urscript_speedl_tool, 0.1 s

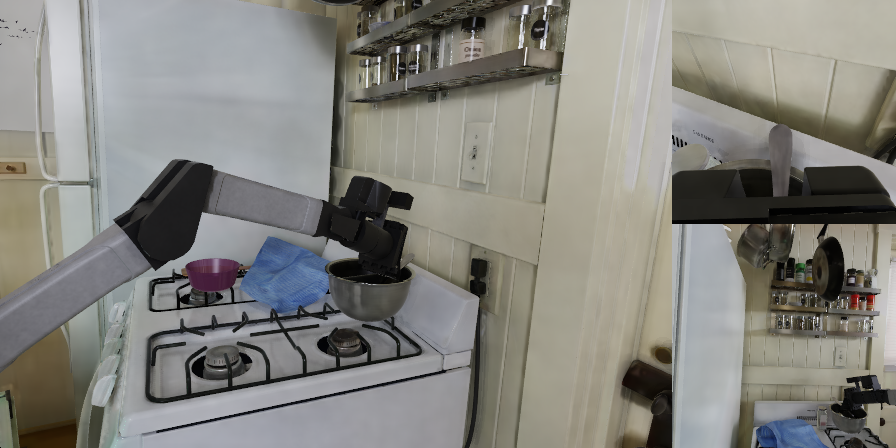R 127 251 813, 56 38 73, 79 3 -62, 10. Camera 380, 1 18 98, 100 -4 0

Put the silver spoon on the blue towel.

speedl(in_tool([0.148, -0.006, -0.069, -0.03, 0.25, -0.08]), a=5)
rq_move(238)
